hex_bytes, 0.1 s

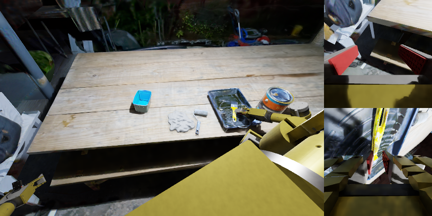R 502 793 644, -40 62 68, -80 -60 8, 20. L -646 807 222, -37 68 63, 88 3 48, 83. Base. Head -30 48. Camera 859, 0 76 65, 100 0 0

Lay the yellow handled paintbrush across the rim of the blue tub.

7D78017D0800800800A7F800800800800800800000800800800800800
